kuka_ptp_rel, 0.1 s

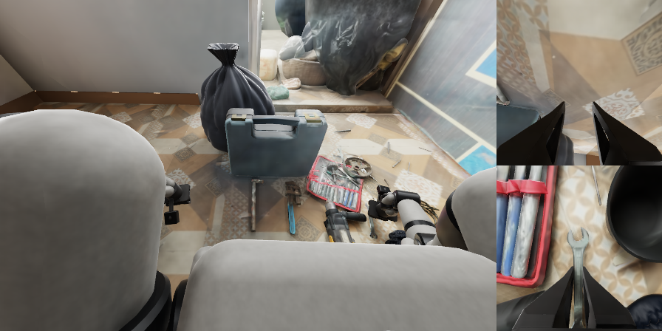R joints -6 28 15 -60 14 48 -16, 449 -496 13, 33 -11 -94, -30 -95 0, 13. L joints -40 67 -67 -90 -81 -33 -18, 416 337 130, 22 -5 -98, -13 99 -8, 40. Torso joints 11. Base. Camera 60 60 733, 69 2 -73, 3 -100 0

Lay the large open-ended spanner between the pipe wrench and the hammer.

R: PTP_REL {A1 1.22, A2 0.22, A3 0.12, A4 -2.71, A5 0.48, A6 1.40, A7 0.10}
R: GRIP(0.0)
L: GRIP(40.4)
